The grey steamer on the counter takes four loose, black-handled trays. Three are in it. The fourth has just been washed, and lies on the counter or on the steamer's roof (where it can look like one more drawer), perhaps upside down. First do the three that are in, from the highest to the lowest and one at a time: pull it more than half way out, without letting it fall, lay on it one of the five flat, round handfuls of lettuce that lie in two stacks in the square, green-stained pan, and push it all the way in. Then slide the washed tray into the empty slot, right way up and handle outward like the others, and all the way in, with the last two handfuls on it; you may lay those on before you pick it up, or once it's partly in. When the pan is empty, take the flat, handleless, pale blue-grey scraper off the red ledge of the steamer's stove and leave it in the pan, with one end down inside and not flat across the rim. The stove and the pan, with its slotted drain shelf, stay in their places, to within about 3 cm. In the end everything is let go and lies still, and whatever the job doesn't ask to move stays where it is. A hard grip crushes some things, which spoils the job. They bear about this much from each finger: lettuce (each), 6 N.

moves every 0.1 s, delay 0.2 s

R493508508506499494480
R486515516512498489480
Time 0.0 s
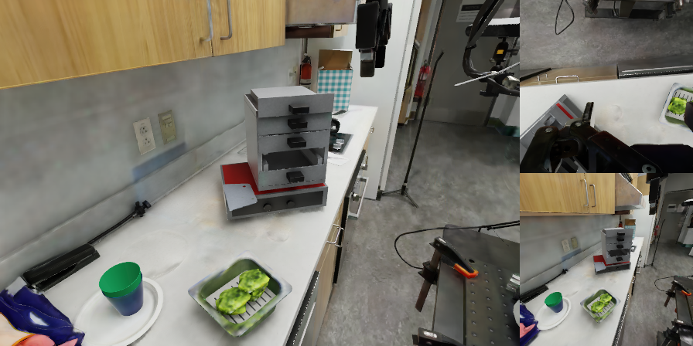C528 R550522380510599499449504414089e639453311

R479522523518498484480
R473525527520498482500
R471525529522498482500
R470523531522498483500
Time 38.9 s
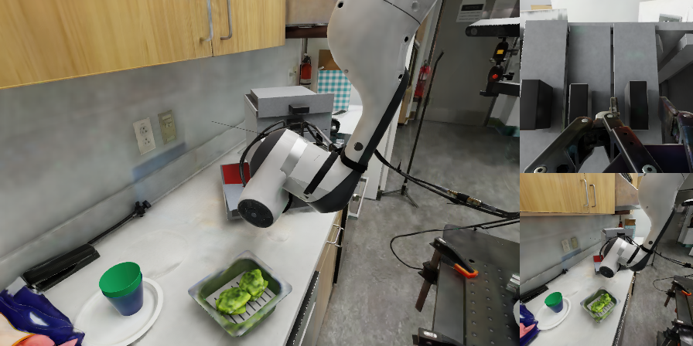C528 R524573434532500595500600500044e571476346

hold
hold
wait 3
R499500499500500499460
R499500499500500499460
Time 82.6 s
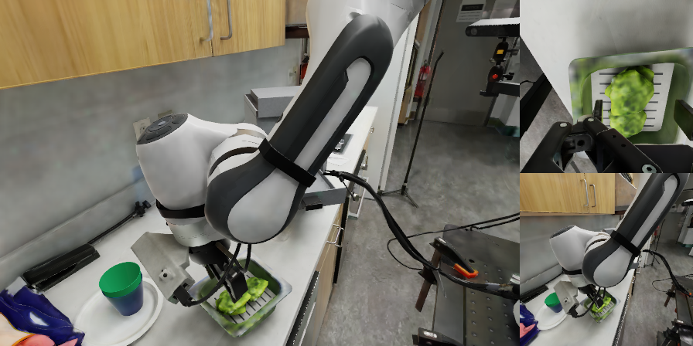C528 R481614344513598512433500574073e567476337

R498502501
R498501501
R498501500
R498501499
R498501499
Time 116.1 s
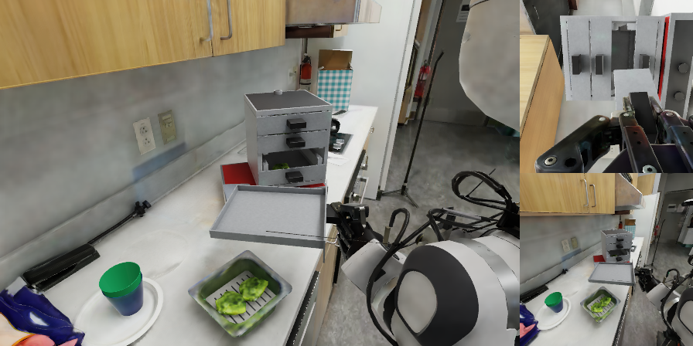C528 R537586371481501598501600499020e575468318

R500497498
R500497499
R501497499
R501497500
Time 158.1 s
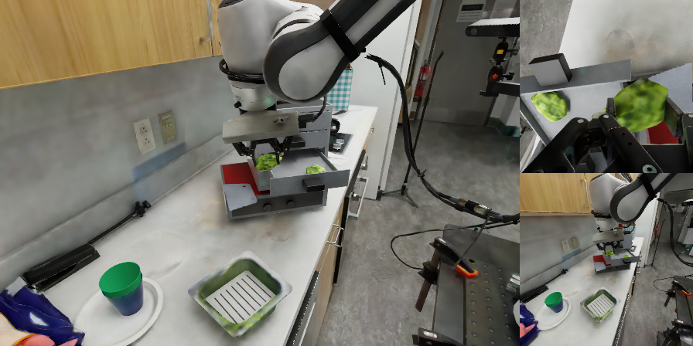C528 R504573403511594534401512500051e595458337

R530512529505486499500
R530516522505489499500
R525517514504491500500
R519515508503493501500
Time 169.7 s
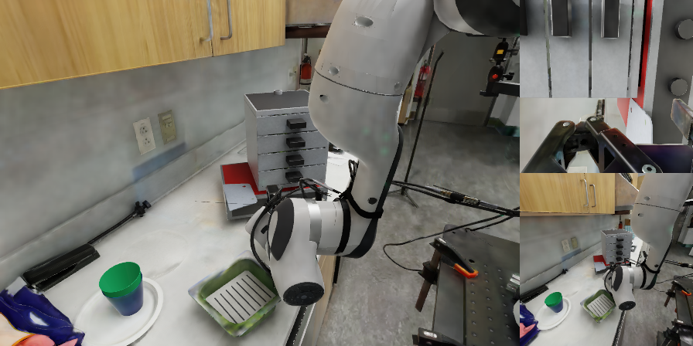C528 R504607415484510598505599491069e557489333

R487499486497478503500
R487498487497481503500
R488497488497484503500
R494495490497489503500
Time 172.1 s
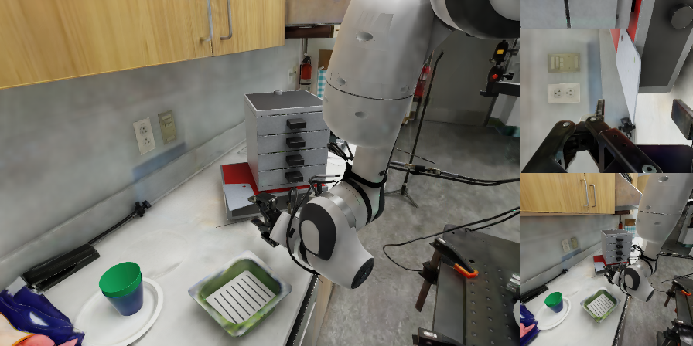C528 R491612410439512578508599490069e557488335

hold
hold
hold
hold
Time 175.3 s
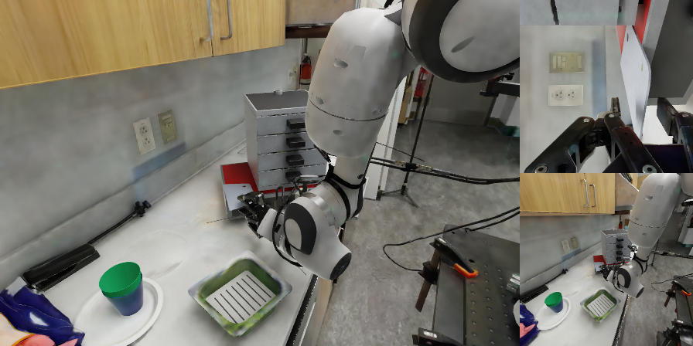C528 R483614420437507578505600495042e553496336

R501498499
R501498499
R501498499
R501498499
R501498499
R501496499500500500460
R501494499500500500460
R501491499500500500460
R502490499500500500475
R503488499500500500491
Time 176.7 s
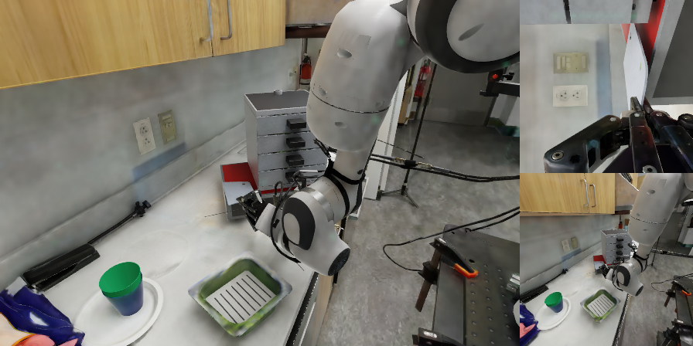C528 R482610420438507578504600494004e554494336

R504461483
R503455475
R505451471
R508463479502502498496
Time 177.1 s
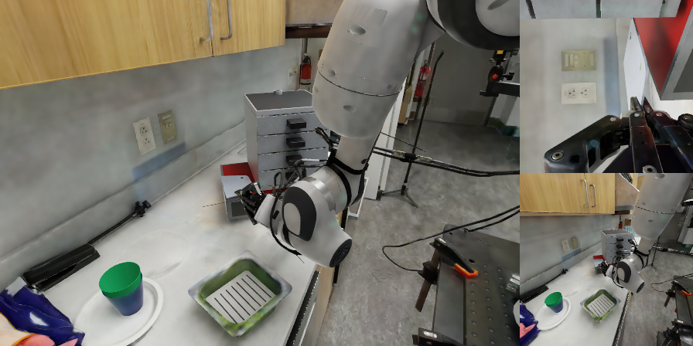C528 R481603418437507577503600493004e557488333

R510476488502503497496
R511488497502503497496
R510496501503503497496
R508498503503503497496
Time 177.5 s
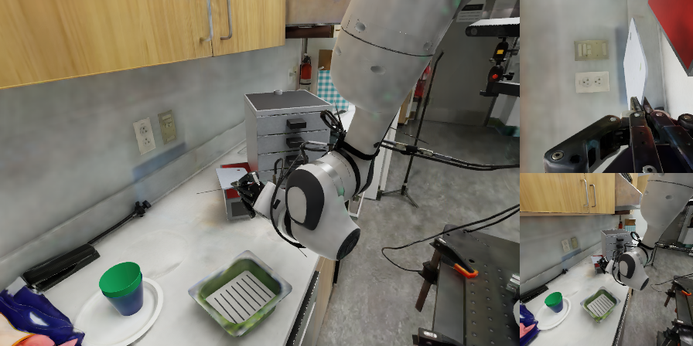C528 R480592411435507576502600492004e563479330

R506498502503503497496
R504497502503503498496
R502497501
R500497500
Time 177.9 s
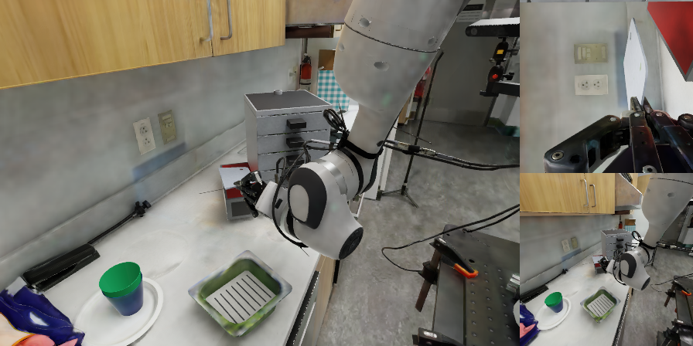C528 R482592411437508577504600493004e564478330

R499497499
R499497499
R499498500
hold
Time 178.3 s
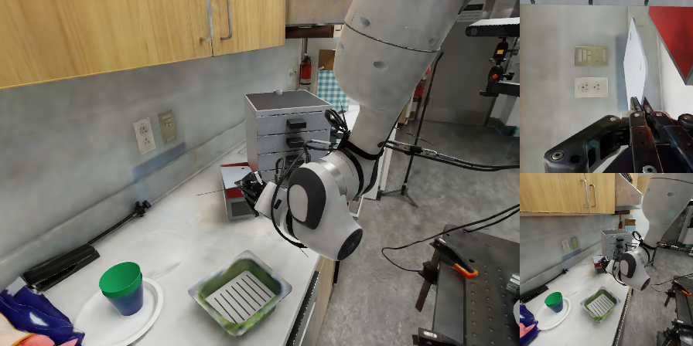C528 R482592412438508578505600495004e564478330

hold
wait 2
R503503485498497500496
R506505470497495499496
R509506457495493499496
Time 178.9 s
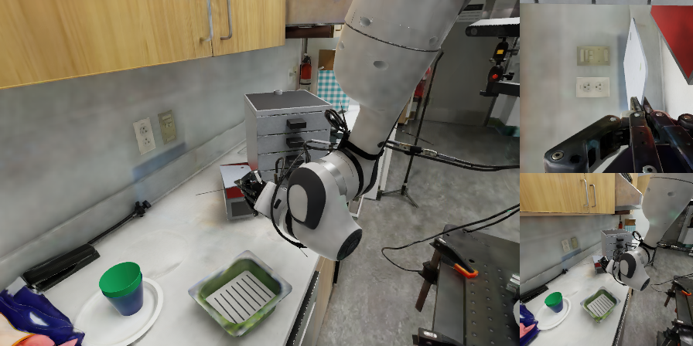C528 R482592411438507578505600495004e564478329

R508503464496494499496
R509501462496494500496
R510501461495493500496
R511503456494492500496
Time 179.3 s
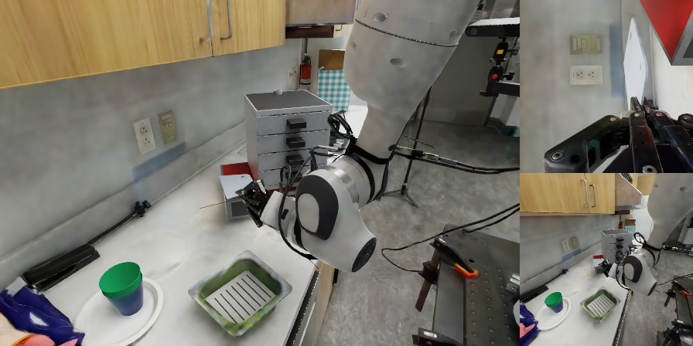C528 R484594400434511575508599492004e566476327

R508502465495493500496
R508502463495493501496
R508503461494493501496
R509504455493492501496
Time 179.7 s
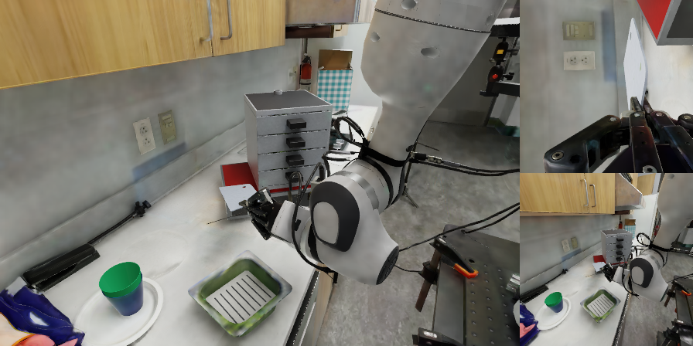C528 R487595390431515571511599490004e569473325

R507503464494493502496
R507502463494493502496
R508502461493493501496
R509504455493492501496
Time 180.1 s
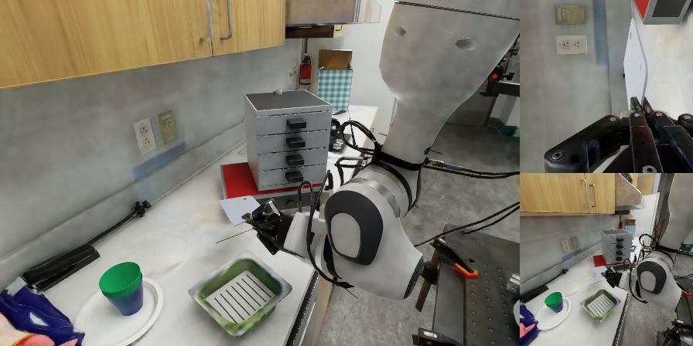C528 R489597378427519566513598486004e572470322

R507502465494493501496
R508502463493493501496
R508502461493494502496
R509504455492493501496
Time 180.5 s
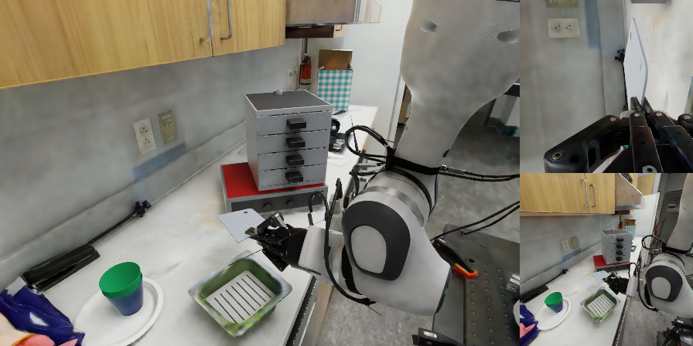C528 R492598368424522561516598484004e574468320

R507503464493494501496
R508503463493495501496
R508503462492495501496
R510504456492494501496
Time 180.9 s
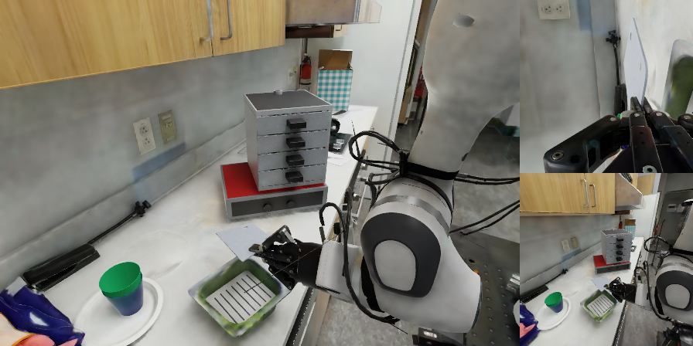C528 R494600356420525555518597482004e576467317

R508503465493496501496
R509507465493496501496
R508511463492496501496
R507512466492496501496
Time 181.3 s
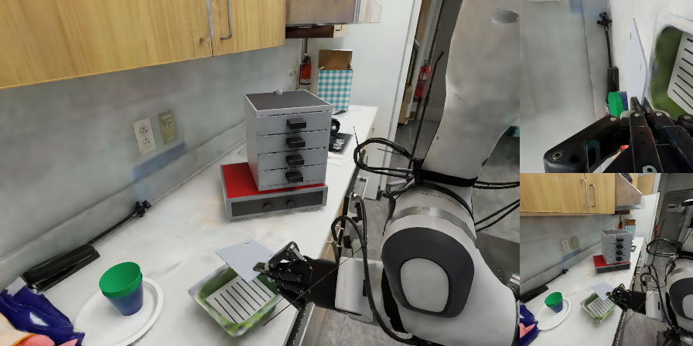C528 R496602344417528548521596479004e578466314

R506519472493497501496
R504524480494498501496
R503525487495499501496
R501528492496500501496
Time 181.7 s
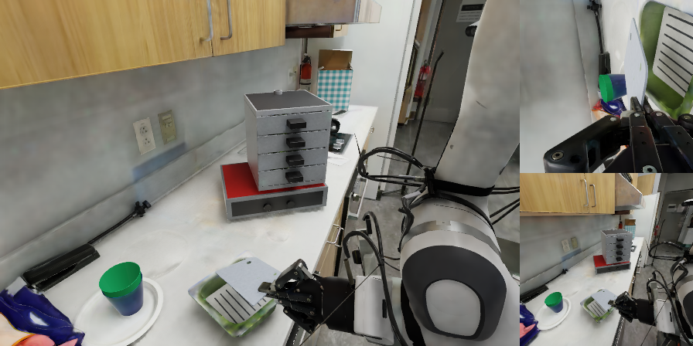C528 R498604335416531544522595476004e578466312

R499528495496500501496
R496527496496500501496
R494523496496500502496
R493521495496500502497
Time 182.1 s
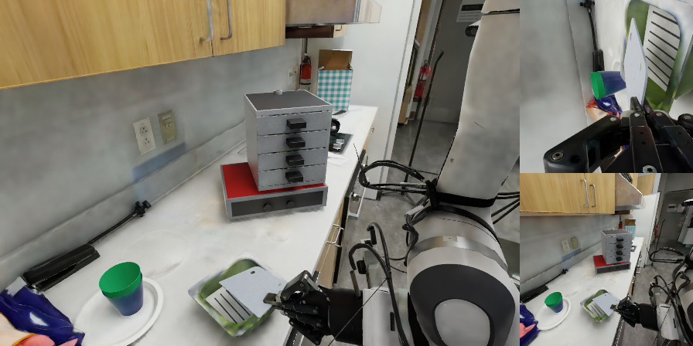C528 R501608334415532543523594476004e575469311

R493520495496500502496
R493521495496500502496
R494521495496500502496
R494522495496500501496
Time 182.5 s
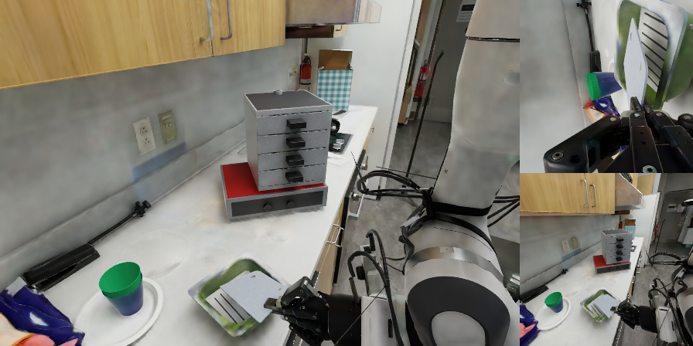C528 R500612334415531543523594476004e571472310

R494520496496500501496
R494516496496500501496
R494513496496500502496
R494511496496500502496
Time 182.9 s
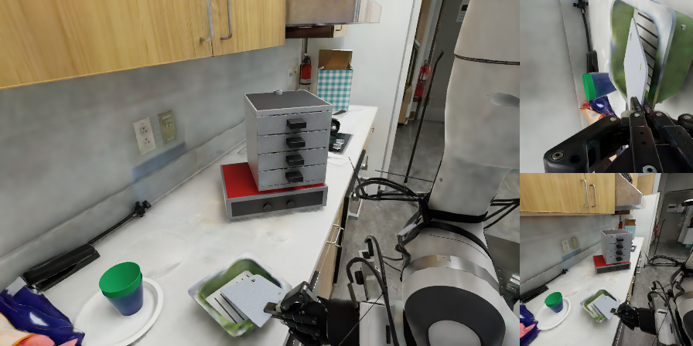C528 R500614334415532543523594476004e569474309

R495511496496500502496
R495511496496500502496
R496510496497500501496
R496508497
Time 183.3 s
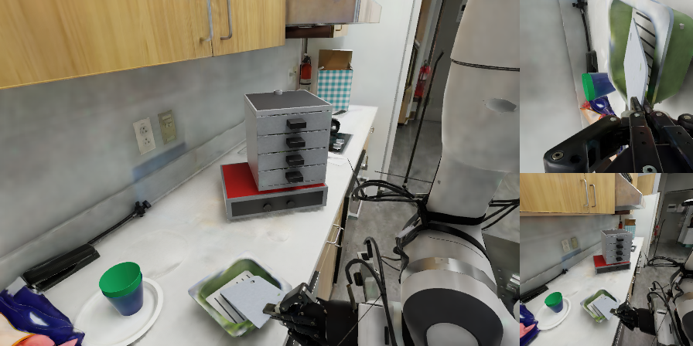C528 R500615333415532543523594475004e569475309

R497505499
hold
hold
hold
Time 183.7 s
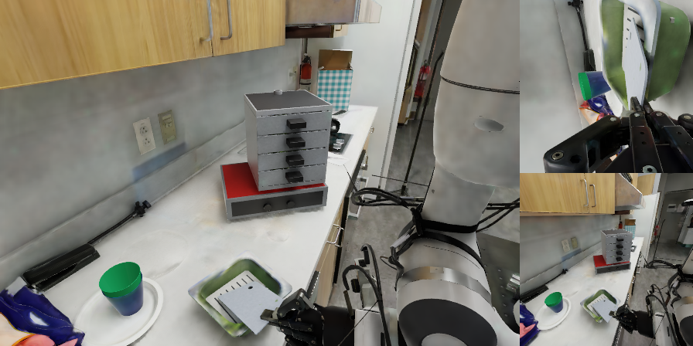C528 R499618333415531542522594473004e566477308

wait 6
R502499501
R502499500500500500522
R502499500500500500522
R510496496500500500522
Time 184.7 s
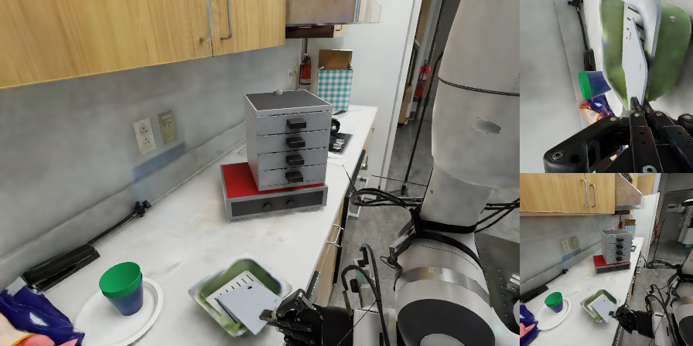C528 R498618333415532542522594473004e566477308

R518493492500500500510
R525486487
R528479484
R522460490
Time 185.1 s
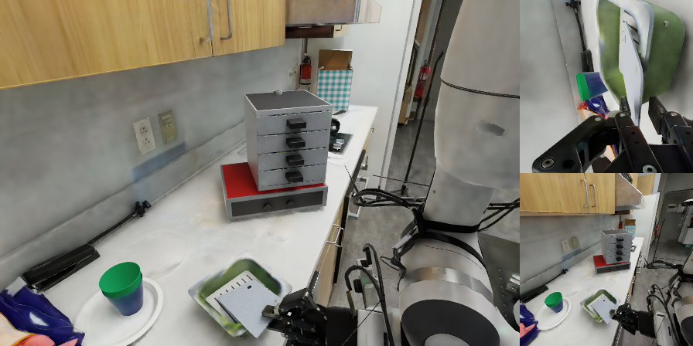C528 R501619332415533541523593473026e567476308

R514445497501502503500
R506432505501502503500
R502427510
R501442510503502500500
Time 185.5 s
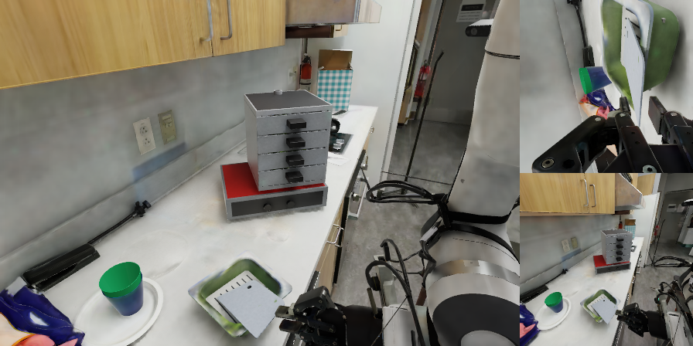C528 R506610329414533540522593471026e576469308

R502460509503502500500
R503478507503501500500
R502491506503501499500
R501496505504501498500
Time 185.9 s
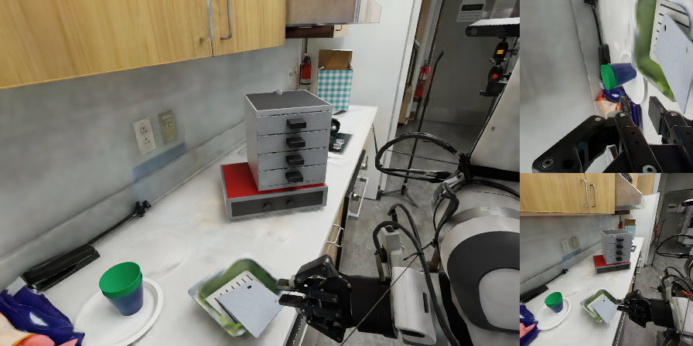C528 R506596330414532540521593470026e589460313

R498497505504501499500
R498496504503501499500
R498496503
R497496501
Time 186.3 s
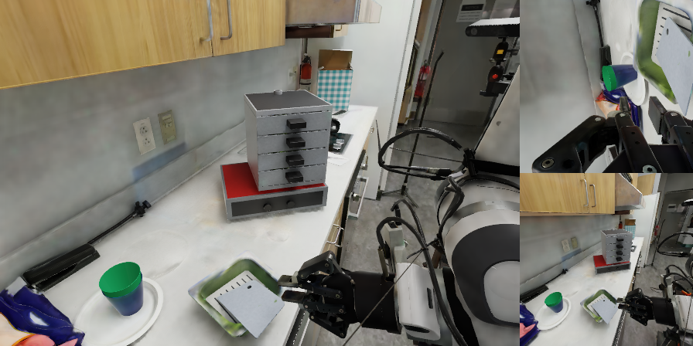C528 R507597331414532541522593472026e590459313

R497496499
R498497498
R499499498
hold
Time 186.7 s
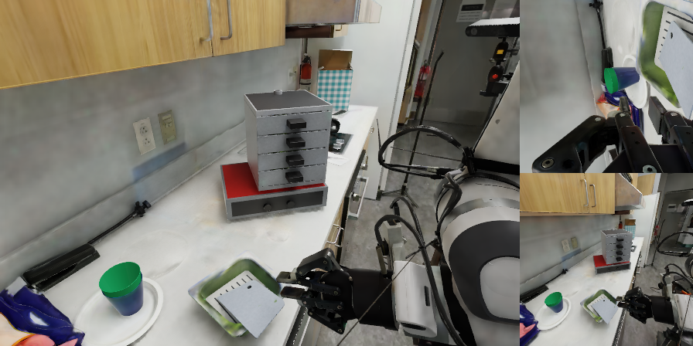C528 R506595332415532542522594473026e591459314

hold
hold
hold
hold
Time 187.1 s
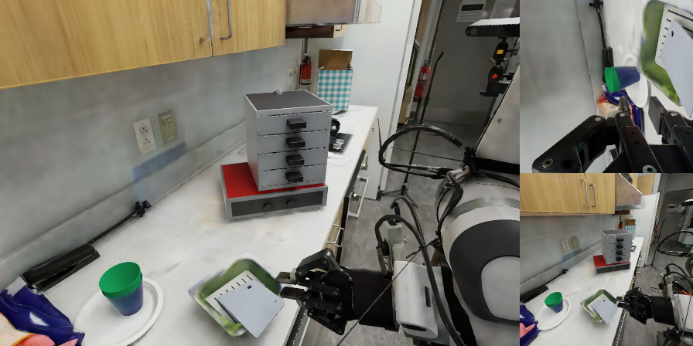C528 R506595331415532542522594473026e591458314

hold
hold
hold
hold
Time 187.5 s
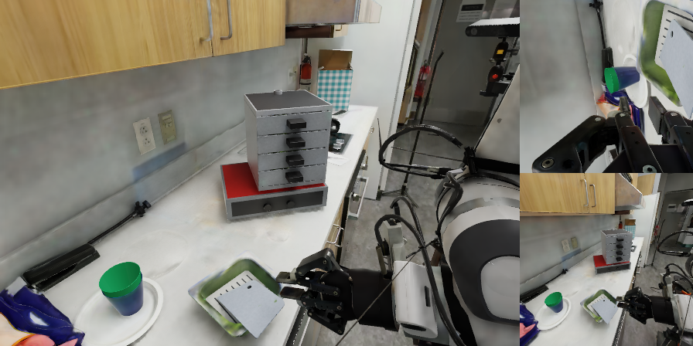C528 R506595332415532542522594473026e591458314

hold
hold
hold
hold
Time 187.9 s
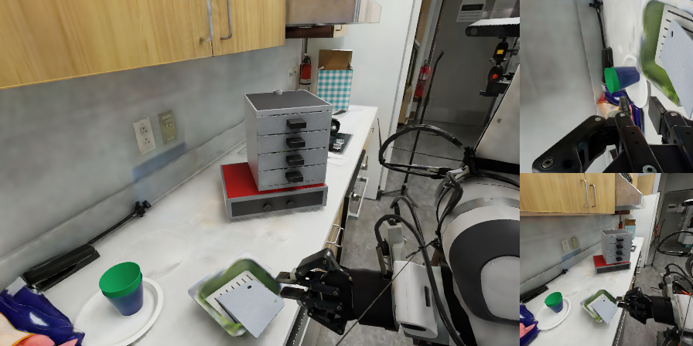C528 R506595332415532542522594473026e591458314

hold
hold
hold
hold
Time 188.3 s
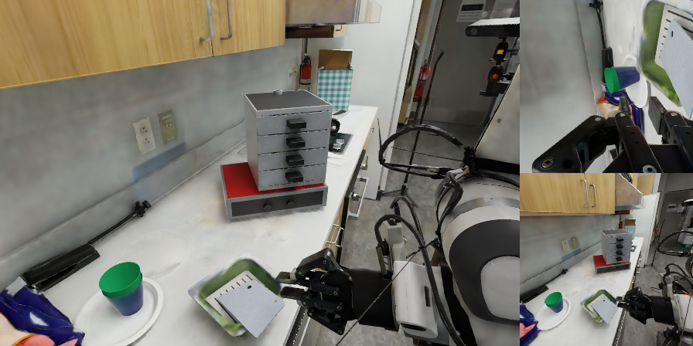C528 R506595332415532542522594473026e591458314

done
